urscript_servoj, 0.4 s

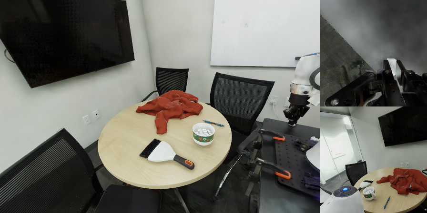R joints 46 -15 -135 -165 -62 164 14, 71 -275 88, -7 6 -100, 69 72 -1, 14. Camera 295 570 570, 54 -69 -47, -82 -56 -11
servoj([0.7977, -0.2544, -2.3574, -2.8784, -1.0889, 2.8582, 0.2441])
rq_move(216)

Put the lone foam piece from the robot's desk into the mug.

servoj([0.7937, -0.2545, -2.3480, -2.8781, -1.0689, 2.8483, 0.2299])
rq_move(255)
